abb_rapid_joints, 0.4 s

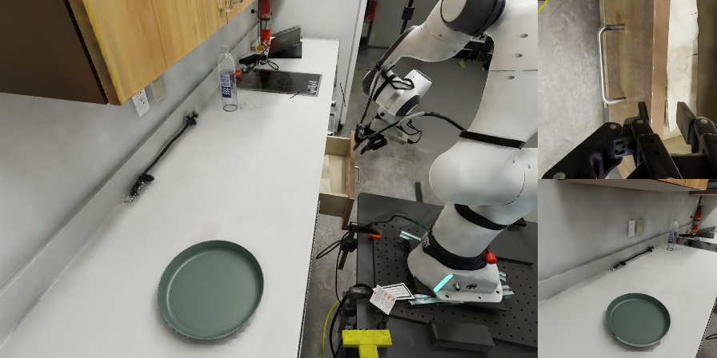R joints -75 21 4 -133 52 154 -29, 204 -488 189, 40 -1 -92, 92 0 40, 31. Camera 341 520 870, 17 -73 -66, -97 -23 0
MoveAbsJ [-75.3,21.2,3.9,-133.4,52.2,153.5,-29.0], vmax, fine, tool0;
g_MoveTo 30.6;

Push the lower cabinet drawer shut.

MoveAbsJ [-84.3,19.5,4.1,-137.4,60.9,146.9,-45.4], vmax, fine, tool0;
g_MoveTo 30.1;
